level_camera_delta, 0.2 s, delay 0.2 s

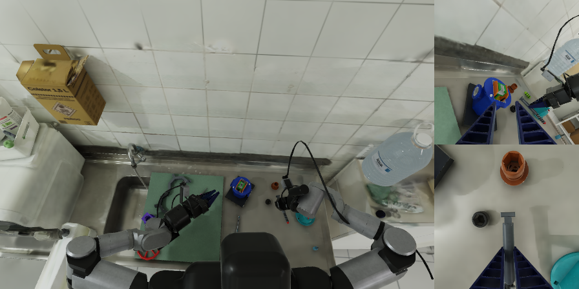R 290 1120 289, -17 96 24, 97 13 19, 14. L -21 988 310, 76 15 64, 56 -66 -50, 27. Camera 1170, -1 88 48, 100 1 0

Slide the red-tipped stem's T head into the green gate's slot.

R485487497480524514486 L522500494475494476501
